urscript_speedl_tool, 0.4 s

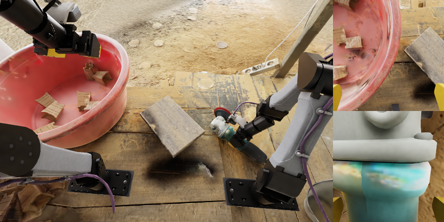R 306 704 314, -46 89 -2, 62 34 71, 87. L -261 255 380, 6 89 46, 100 -1 -10, 93. Camera 751, -3 82 57, 100 4 0

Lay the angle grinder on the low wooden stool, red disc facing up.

speedl(in_tool([-0.002, -0.002, 0.003, 0.39, 0.01, 0.15]), a=5) # right
rq_move(15) # right
speedl(in_tool([0.000, 0.000, 0.000, 0.00, 0.00, 0.00]), a=5) # left
rq_move(0) # left
